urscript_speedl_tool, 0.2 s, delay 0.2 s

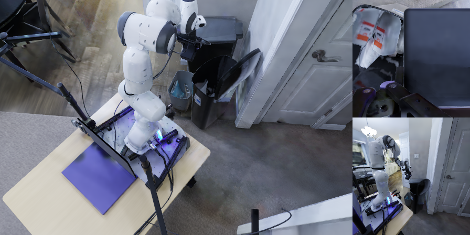R 83 1175 1040, 6 100 -3, -90 7 44, 76. Camera 1360, 0 90 45, 100 0 0

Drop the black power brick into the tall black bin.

speedl(in_tool([-0.062, -0.063, 0.119, 0.04, -0.06, 0.19]), a=5)
rq_move(150)
